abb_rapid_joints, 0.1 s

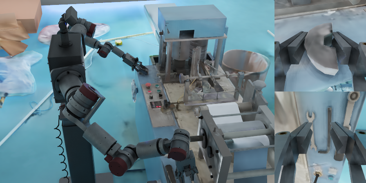R joints 138 -42 -62 -58 26 118 65, 484 -590 83, 20 17 -96, -98 0 -21, 31. L joints 110 57 -82 -100 -6 20 -32, 466 521 15, 79 -22 -58, -26 -96 1, 41. Camera 115 -1553 1267, 11 82 -56, 99 -14 0
T_ROB_R: MoveAbsJ [138.4,-42.4,-62.0,-58.1,26.4,117.7,65.3], vmax, fine, tool0;
T_ROB_R: g_MoveTo 31.0;
T_ROB_L: MoveAbsJ [109.8,56.9,-82.5,-99.5,-6.2,20.3,-32.0], vmax, fine, tool0;
T_ROB_L: g_MoveTo 40.7;

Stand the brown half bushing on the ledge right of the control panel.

T_ROB_R: g_MoveTo 30.8;
T_ROB_L: MoveAbsJ [110.1,56.4,-82.7,-100.7,-6.6,21.2,-32.1], vmax, fine, tool0;
T_ROB_L: g_MoveTo 0.0;
